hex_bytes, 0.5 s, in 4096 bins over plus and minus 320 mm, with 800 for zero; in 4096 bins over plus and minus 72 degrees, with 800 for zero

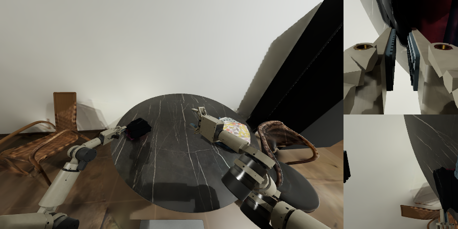R 109 329 400, -36 30 88, -6 94 -34, 75. L -379 556 532, 32 38 87, -42 88 -23, 9. Base. Camera 650, 0 62 79, 100 0 0

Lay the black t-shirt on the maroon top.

8008008008008008000178048517AA7AB7A3775FFF800800800
